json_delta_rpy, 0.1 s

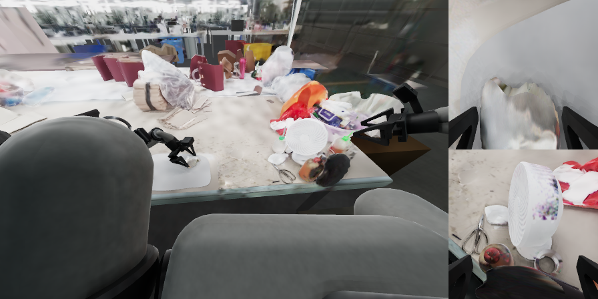R 429 -393 261, 58 54 -61, 68 -74 0, 89. L 490 229 23, -18 -60 -78, -95 30 0, 71. Base. Camera 63 61 532, 70 1 -71, 1 -100 0

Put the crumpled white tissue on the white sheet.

{"left": {"position": {"x": 0.5, "y": 0.5, "z": 0.3}, "grip": 0.93}}
